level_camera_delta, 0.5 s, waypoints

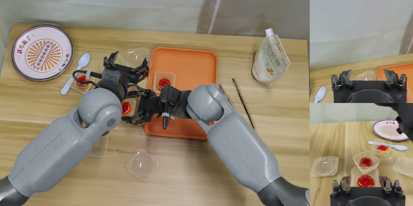R -97 1174 350, -75 64 14, 18 0 98, 68. L -66 1074 472, 19 61 77, 97 1 -25, 81. Camera 1223, 0 96 30, 100 0 0

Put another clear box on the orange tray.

R621500491500564500497 L500500500500500500501
